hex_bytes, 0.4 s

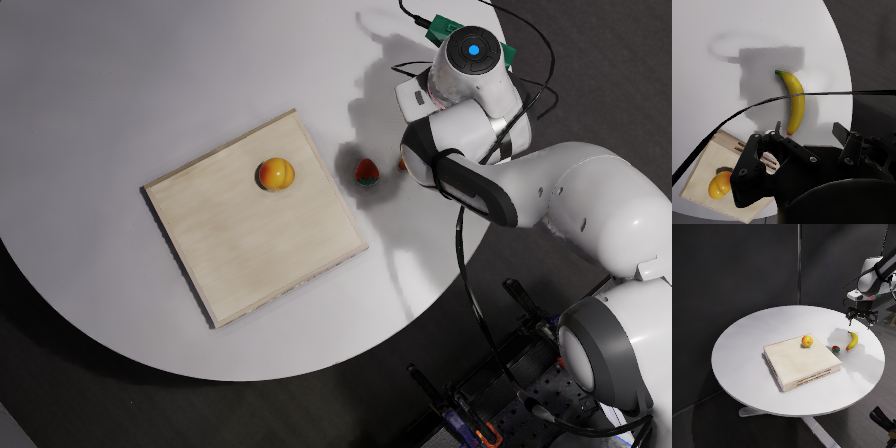R 177 1362 326, 1 100 -2, 90 -1 -44, 84. Camera 1480, 0 99 11, 100 0 0

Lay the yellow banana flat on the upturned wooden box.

81F8238827FC7FD7DA000
